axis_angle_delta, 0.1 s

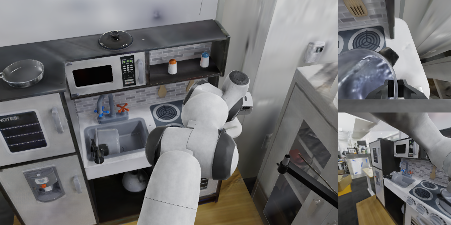R 581 -565 51, 30 -10 -95, -34 -94 0, 5. Camera -194 58 991, 65 -32 -69, -42 -91 2

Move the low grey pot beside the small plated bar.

position: -0.1 -0.2 0.3; rotation: 0.01 0.95 0.32 1.6; gripper: 0.0
